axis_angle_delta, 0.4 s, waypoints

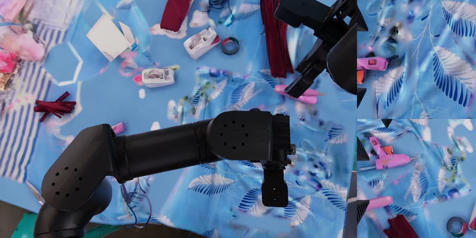R 558 -99 201, -6 30 -95, 87 -45 -20, 58. L 418 -35 81, 15 -4 -99, 0 100 -4, 79. Camera 310 2 852, 23 25 -94, 5 -97 -24

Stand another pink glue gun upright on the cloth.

right position: 0.0 0.0 0.0; rotation: -0.02 -0.23 -0.97 0.1; gripper: 5.8
left position: -0.2 0.2 -0.2; rotation: 0.96 0.29 0.01 1.2; gripper: 8.0
